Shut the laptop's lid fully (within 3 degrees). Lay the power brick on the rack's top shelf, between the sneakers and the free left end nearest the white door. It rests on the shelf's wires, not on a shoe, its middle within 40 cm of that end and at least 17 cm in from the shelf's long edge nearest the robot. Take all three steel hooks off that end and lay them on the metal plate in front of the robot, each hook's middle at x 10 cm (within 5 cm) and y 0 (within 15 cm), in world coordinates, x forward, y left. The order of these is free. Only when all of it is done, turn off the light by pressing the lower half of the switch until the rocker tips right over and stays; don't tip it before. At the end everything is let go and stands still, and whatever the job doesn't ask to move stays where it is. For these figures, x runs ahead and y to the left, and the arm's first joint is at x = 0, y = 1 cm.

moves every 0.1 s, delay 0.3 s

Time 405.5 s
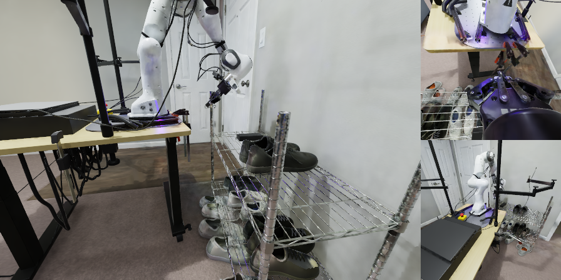C519 R490531507430571502481479596005e461391515

R404502490518481511495
R413514489512484509495
R430521490507488505495
R442523490503490503495
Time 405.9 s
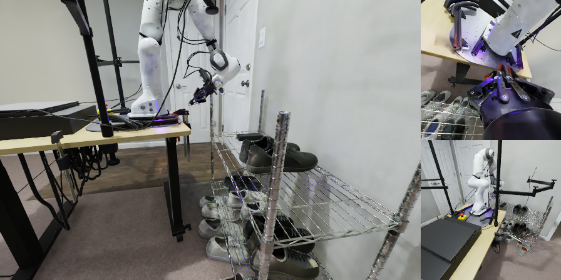C519 R461527506420559505467448578005e454386510

R455521492501493502495
R463519494499495502495
R470516496499497502495
R474513498
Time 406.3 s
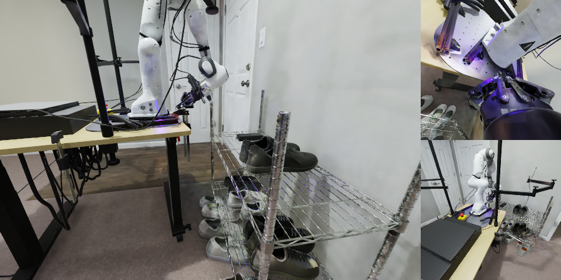C519 R446535504417556502462441571005e455387511

R476511499
R477509499
R478508500
R478507500
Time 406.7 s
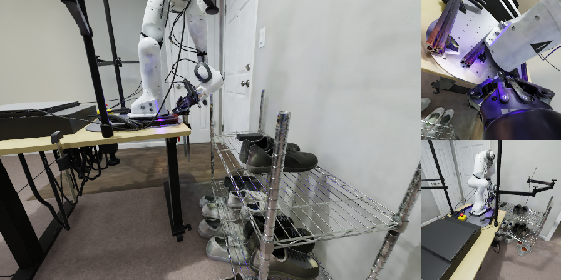C519 R441540502417555500461441571005e459390513

R481503500
R483500500
R486498500
R487497501
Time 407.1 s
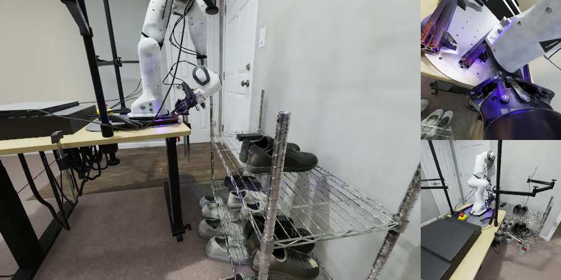C519 R438543502417555500461441571005e462392514

R487496501
R487496501
R489496501
R493497501
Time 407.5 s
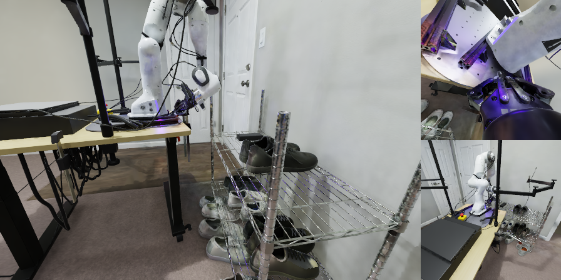C519 R437544502416555500461441571005e462392515

R497497501
R500497501
R501496501
R500497500
